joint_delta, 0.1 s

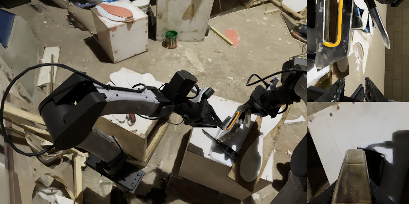R joints 8 112 92 -60 -22 19, 396 -105 105, 11 40 -91, -14 -90 -41, 25. L joints -26 76 35 6 44 -52, 254 -23 142, 22 -88 -42, -9 -44 89, 24. Camera -124 4 704, 51 28 -81, 48 -87 0

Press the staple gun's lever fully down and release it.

R497473516418613463475 L393443408668302332500
